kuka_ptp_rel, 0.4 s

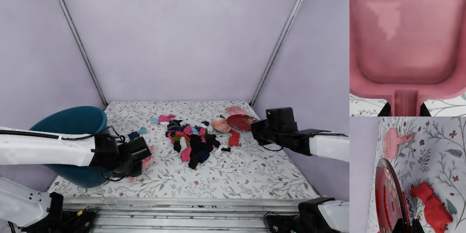R joints 13 71 33 -2 14 84, 346 -356 131, 79 -7 -61, -60 -25 -76, 7. L joints -61 86 48 -43 -17 -66, 174 189 60, 34 1 -94, 10 -99 3, 25. Camera -92 8 579, 77 2 -64, 2 -100 -1

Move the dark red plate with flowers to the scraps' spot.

R: PTP_REL {A1 1.03, A2 -5.52, A3 -5.89, A4 -5.15, A5 10.65, A6 9.87}
R: GRIP(0.0)
L: PTP_REL {A1 -0.32, A2 -0.35, A3 -0.30, A4 0.21, A5 -0.52, A6 -0.13}
L: GRIP(0.0)
